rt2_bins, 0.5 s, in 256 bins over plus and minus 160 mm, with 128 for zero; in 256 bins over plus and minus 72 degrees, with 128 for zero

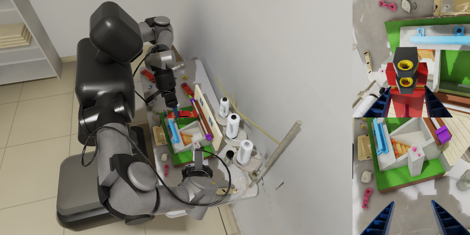R 290 -322 193, 18 68 -71, 98 -21 4, 52. L 258 -59 263, 14 -35 -93, 6 94 -35, 42. Camera 115 -677 1085, 14 58 -80, 97 -23 0

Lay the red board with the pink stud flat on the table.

0 128 128 128 128 128 128 121 134 160 133 135 152 182 255
